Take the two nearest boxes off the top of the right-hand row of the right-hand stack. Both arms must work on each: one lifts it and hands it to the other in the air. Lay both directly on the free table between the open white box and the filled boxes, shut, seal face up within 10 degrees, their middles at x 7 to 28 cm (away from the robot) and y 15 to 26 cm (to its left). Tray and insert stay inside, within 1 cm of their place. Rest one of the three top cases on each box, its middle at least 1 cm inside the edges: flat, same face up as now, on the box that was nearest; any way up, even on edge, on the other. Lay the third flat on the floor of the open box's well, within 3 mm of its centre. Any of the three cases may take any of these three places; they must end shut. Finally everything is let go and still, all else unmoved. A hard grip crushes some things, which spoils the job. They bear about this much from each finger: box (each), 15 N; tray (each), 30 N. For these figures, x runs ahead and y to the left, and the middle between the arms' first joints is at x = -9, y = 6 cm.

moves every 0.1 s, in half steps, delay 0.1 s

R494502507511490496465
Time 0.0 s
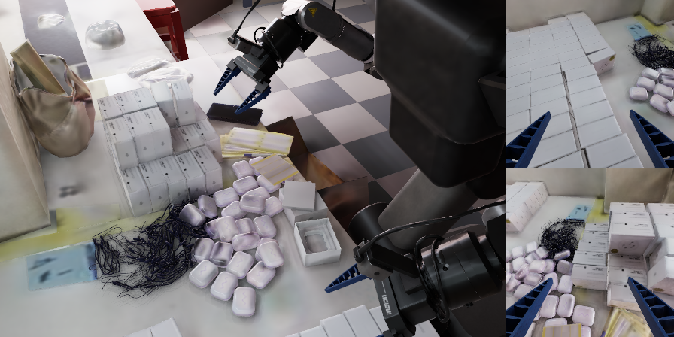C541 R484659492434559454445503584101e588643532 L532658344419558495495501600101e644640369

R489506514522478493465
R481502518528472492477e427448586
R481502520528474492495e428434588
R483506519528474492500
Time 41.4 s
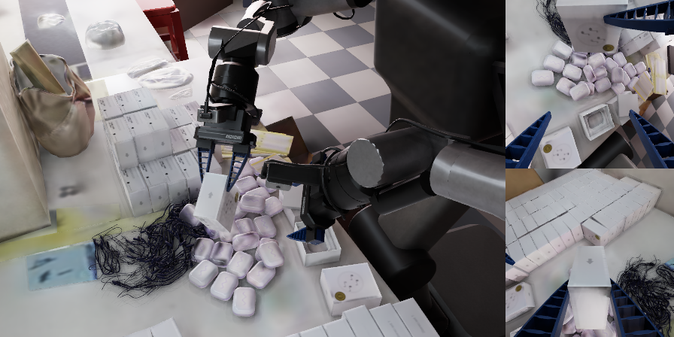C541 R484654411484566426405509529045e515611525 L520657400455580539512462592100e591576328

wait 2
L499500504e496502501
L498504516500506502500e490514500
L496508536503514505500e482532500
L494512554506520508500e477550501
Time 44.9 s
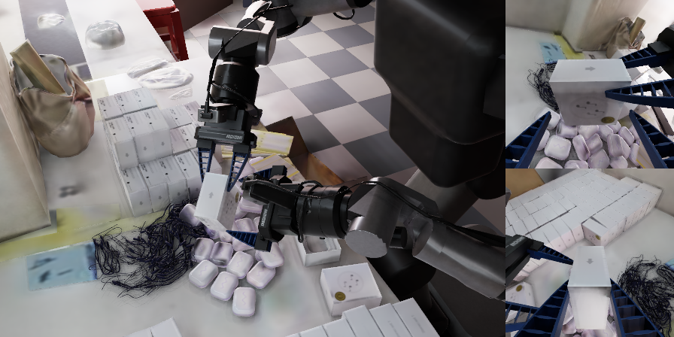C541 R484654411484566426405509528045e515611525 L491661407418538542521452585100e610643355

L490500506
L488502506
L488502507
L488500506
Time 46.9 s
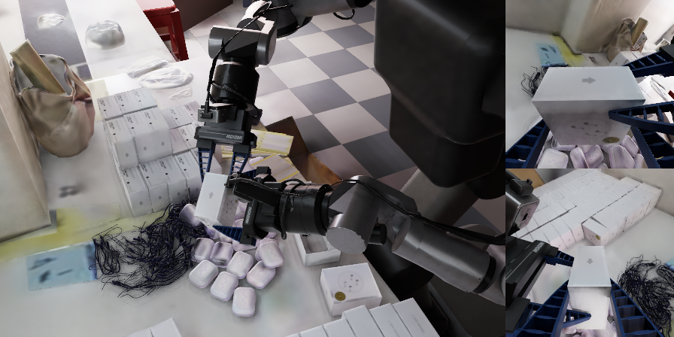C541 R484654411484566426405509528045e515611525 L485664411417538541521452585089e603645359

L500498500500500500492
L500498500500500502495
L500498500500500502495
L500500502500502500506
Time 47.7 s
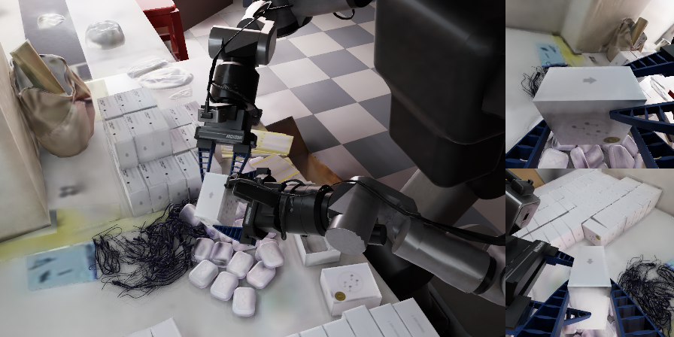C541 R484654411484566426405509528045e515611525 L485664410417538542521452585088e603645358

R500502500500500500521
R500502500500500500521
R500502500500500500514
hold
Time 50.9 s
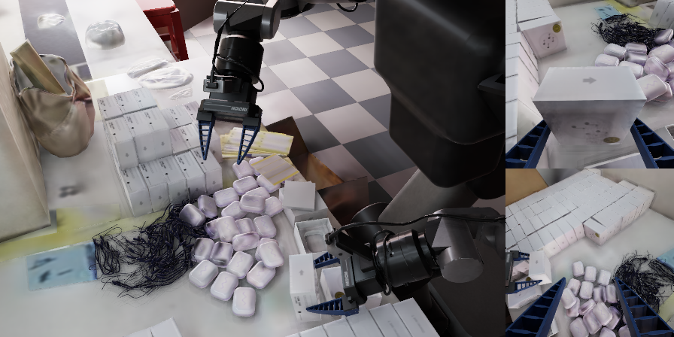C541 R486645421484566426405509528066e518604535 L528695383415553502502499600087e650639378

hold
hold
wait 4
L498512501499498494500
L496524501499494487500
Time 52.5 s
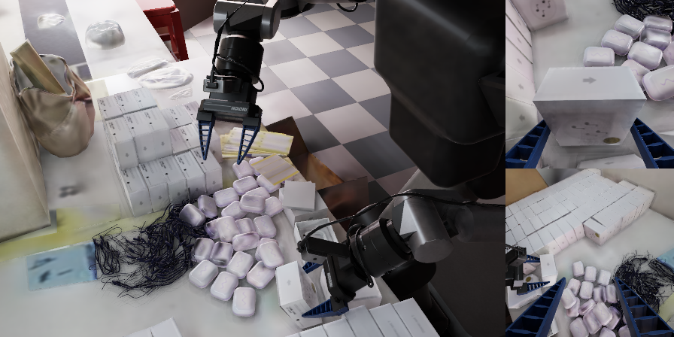C541 R486645421484566426405509528066e518604535 L525702383433574495492499600088e636649391

L477498495502494466500e393526446
L475500494504494466500e386516432
L473500494502496466500
L473502494502494466500
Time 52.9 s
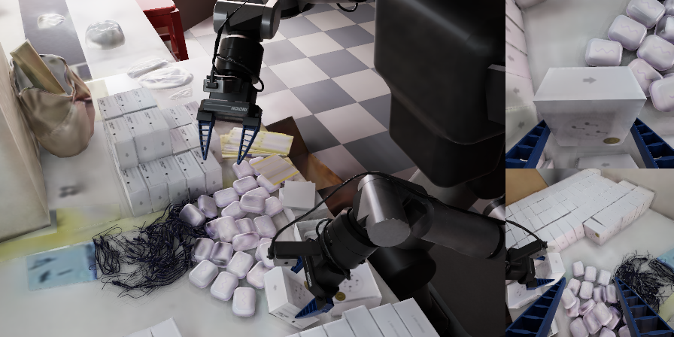C541 R486645421484566426405509528066e518604535 L521702383454589495486499599088e614652380

L475502492502498464500e339376274
L482504473497498460500e345376345
L481502465497496460500e371406437
L487502485502498466500
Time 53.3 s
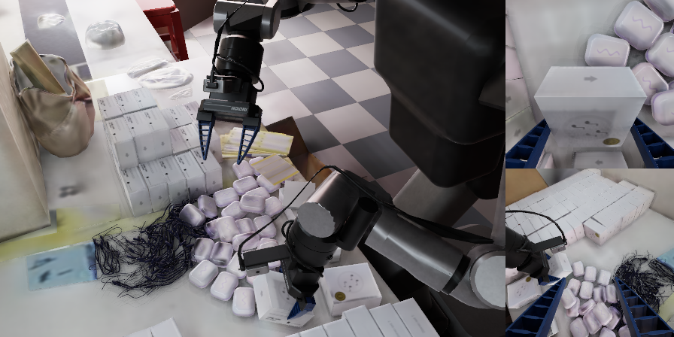C541 R486645421484566426405509528066e518604535 L517704383482598498481498598088e585635352

L496502489502500466500
L511504496503500468500e434450499
L518504500502500472500
L519504498501500480500
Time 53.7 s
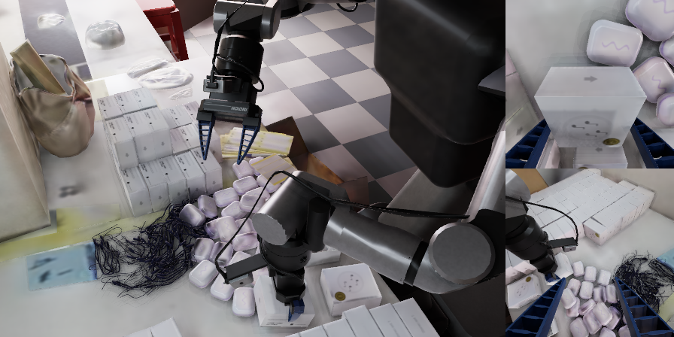C541 R486645421484566426405509528066e518604535 L519705382505600501481499598088e571626351

L522506501503500478500
L526506504504502474500
L520504501503500478500
L516506502504500474500
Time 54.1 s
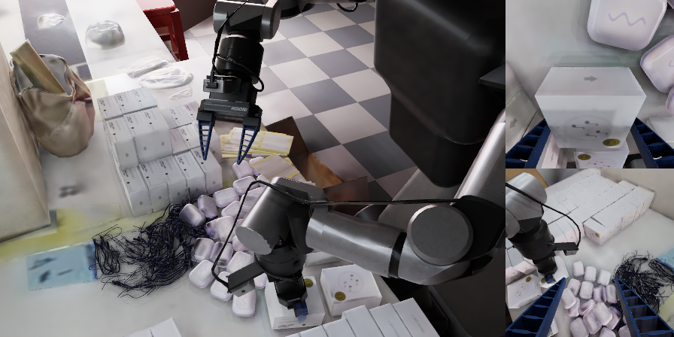C541 R486645421484566426405509528066e518604535 L524707383519598504481500598088e565622353

L518510502505500468500
L508510500501500480500
L499508496
L499504496500500500514e490484500
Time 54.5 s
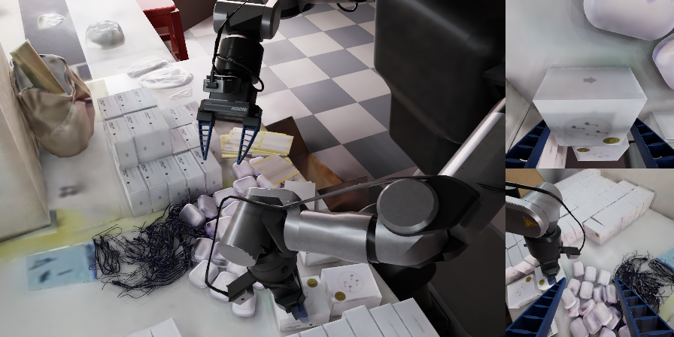C541 R486645421484566426405509528066e518604535 L527709384534594507481500598088e558619359

L497502495500500502508e493484494
L498496491
L497496497
L497498495
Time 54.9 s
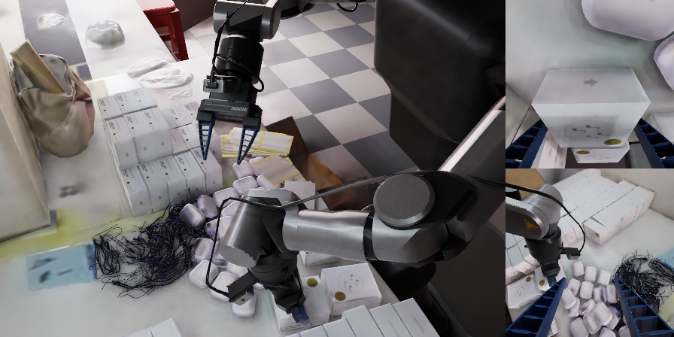C541 R486645421484566426405509528066e518604535 L527709384534594507481500598096e557617359

L497498495
L499498496
hold
hold
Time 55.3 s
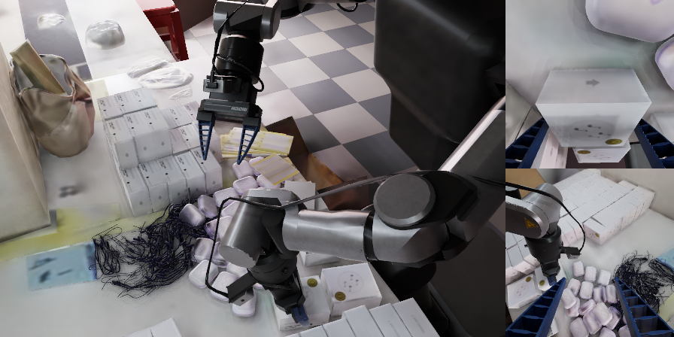C541 R486645421484566426405509528066e518604535 L527709383534594506481500598096e557617358

L500470500
L500440500
L496414501500500500495
L498404501500500500495e489418467
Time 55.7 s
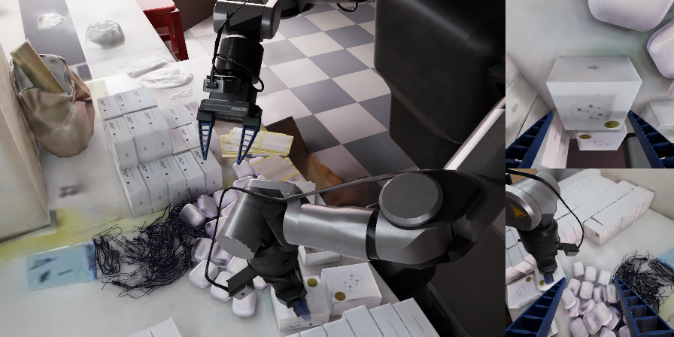C541 R486645421484566426405509528066e518604535 L527701384534594507481500598095e557613356

L497430495500502502492
L495462495500502502492
L502488500500500500492
L500494500500498500492e496486499
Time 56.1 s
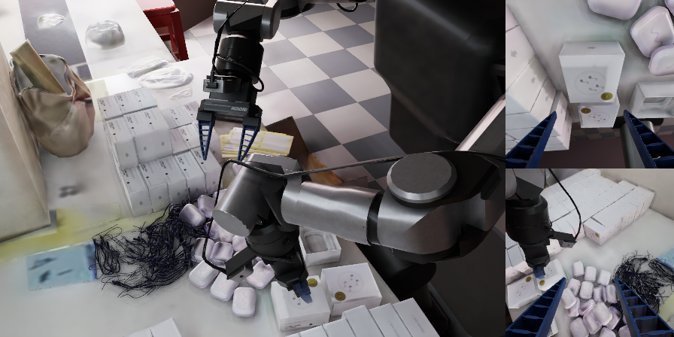C541 R486645421484566426405509528066e518604535 L526690383534594506482500598084e556603352

L500498500500500500492e496488501
L500500498500500500492
L500500500500500500492
L502500500500500498492
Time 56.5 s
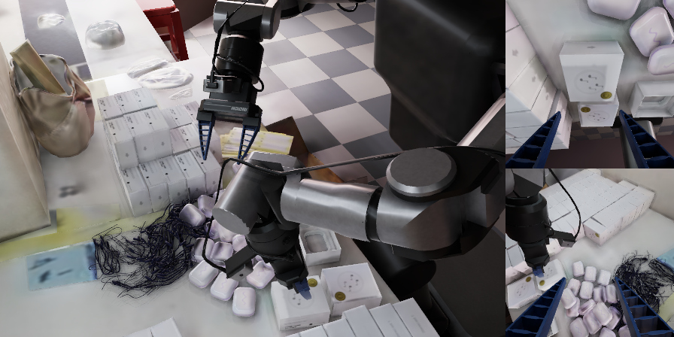C541 R486645421484566426405509528066e518604535 L526689384534594506481500598073e555602352

L502502500500500498492
L501502502500500500493
hold
hold
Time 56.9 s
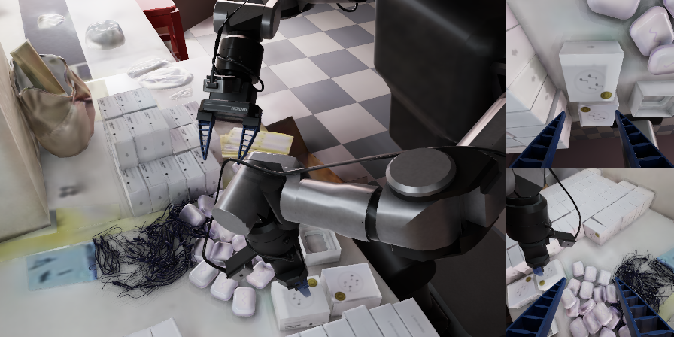C541 R486645421484566426405509528066e518604535 L526689384534594506481500598063e555602352

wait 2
R501502502e500500500
R501508502503496503500e500500500
R501518504507490506500e499502496
R503528507510486509500e496504493
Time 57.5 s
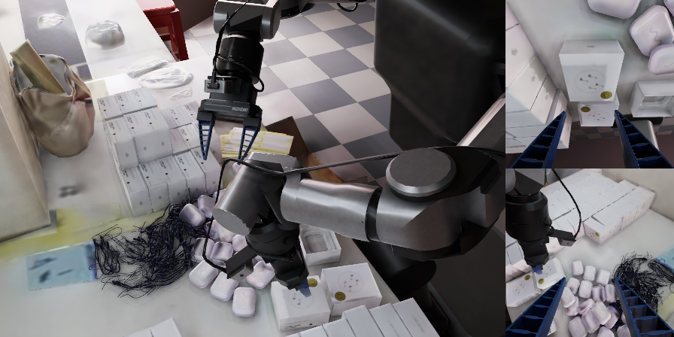C541 R486647422485567427403505525066e518604534 L527689384534594506481500598062e555602352

R504536509514484511500e496506491
R506544510518480512500e493506486
R506550512519476515500e491506484
R507552516521472515500e491506484
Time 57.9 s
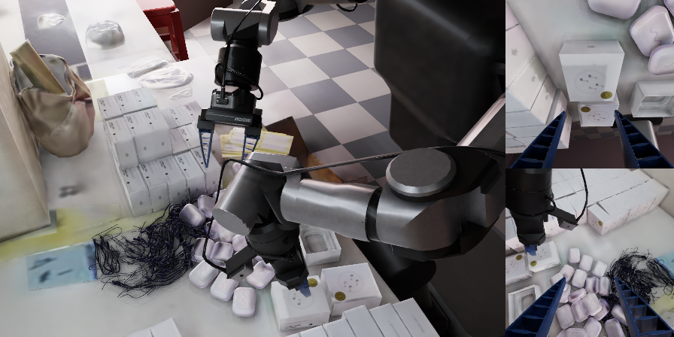C541 R487655424488574433401493510066e517605532 L526689384534594506481500598062e555602352

R510558519523468516500e492508482
R512558519525464516500e490508479
R515560524525462514500e491508477
R514560526525458514500e491506477
